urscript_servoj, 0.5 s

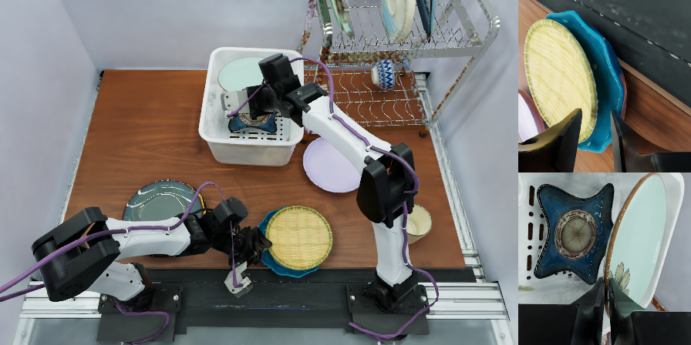R joints 35 120 110 -32 -6 -73, 487 14 207, 55 51 -66, 70 14 70, 5. L joints -57 80 27 0 33 98, 118 3 48, -18 -72 -67, -31 69 -66, 31. Camera -160 19 971, 48 -1 -88, 0 -100 1
servoj([0.6161, 2.0875, 1.9268, -0.5510, -0.0967, -1.2824]) # right
rq_move(241) # right
servoj([-0.9982, 1.3933, 0.4762, 0.0071, 0.5697, 1.7068]) # left
rq_move(166) # left

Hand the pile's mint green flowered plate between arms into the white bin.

servoj([0.6081, 2.1719, 1.8009, -0.4062, -0.1160, -1.2799]) # right
rq_move(255) # right
servoj([-1.0077, 1.5113, 0.4822, 0.1871, 0.5691, 1.6951]) # left
rq_move(168) # left
